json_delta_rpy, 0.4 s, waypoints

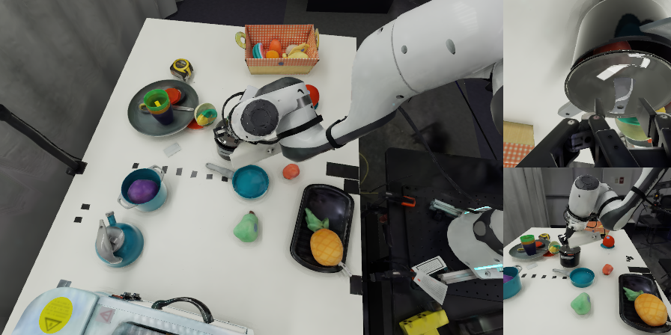R 696 -224 113, 29 -47 -84, 85 53 -1, 38. Camera 563 245 832, 7 -43 -90, -99 -16 0

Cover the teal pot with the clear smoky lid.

{"arm": {"position": {"x": 0.6, "y": -1.3, "z": 3.7}, "rotation": {"roll": -0.5, "pitch": -0.6, "yaw": 0.2}, "grip": 0.00}}
